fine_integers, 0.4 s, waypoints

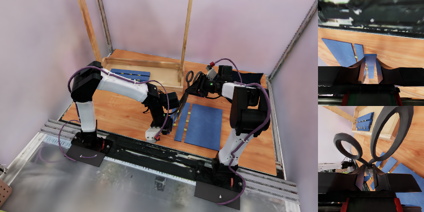R 354 -95 137, 33 85 -41, 39 -52 -76, 25. L 148 -33 47, -18 -29 -94, -2 96 -30, 36. Camera -325 -133 810, 61 18 -77, 28 -96 0
35448,-9516,13657,-20313,-2129,-6110,2525,14762,-3261,4726,-129,-29282,4449,3557

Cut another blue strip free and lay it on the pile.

35580,-9684,13240,-20540,-2048,-6119,0,14776,-3247,4717,-170,-29321,4334,2004
